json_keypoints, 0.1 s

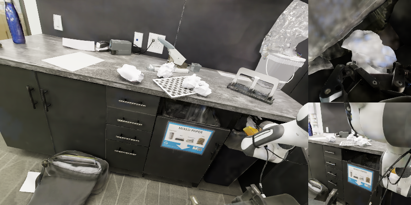R 650 -516 -138, 82 -46 -34, 57 63 53, 76. Camera 32 367 358, 82 -24 -52, -18 -97 18
{"arm": {"points": [552.0, -460.6, -96.7, 623.1, -545.7, -163.2, 677.9, -485.6, -112.1]}}

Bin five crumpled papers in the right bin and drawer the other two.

{"arm": {"points": [561.6, -468.0, -106.8, 642.6, -545.2, -158.2, 674.7, -511.8, -128.1]}}
